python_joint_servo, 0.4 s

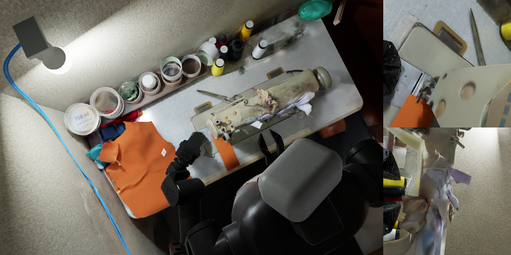R joints 24 -14 28 -62 64 -68 -86, 188 -126 108, 91 5 41, 0 -99 11, 33. L joints 23 20 -12 -129 -28 43 -55, 302 100 12, 33 -56 -76, -87 -49 -1, 0. Camera 248 165 1269, 8 -4 -100, -44 -90 0
right.servo_j([0.427, -0.242, 0.489, -1.083, 1.110, -1.186, -1.505])
right.gripper.move(0.033)
left.servo_j([0.405, 0.349, -0.217, -2.254, -0.496, 0.756, -0.964])
left.gripper.move(0.000)

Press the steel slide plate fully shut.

left.servo_j([0.384, 0.357, -0.266, -2.252, -0.487, 0.799, -0.931])
